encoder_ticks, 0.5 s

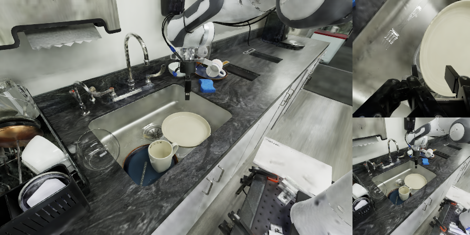R joints -14 40 -8 -86 12 107 -63, 597 -194 26, -24 22 -95, -53 79 32, 43. Camera 255 384 463, 43 -62 -65, -79 -60 5
1883,2498,1958,1071,2189,3269,1336,43

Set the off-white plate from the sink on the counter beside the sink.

1835,2630,1997,1249,2206,3171,1238,42
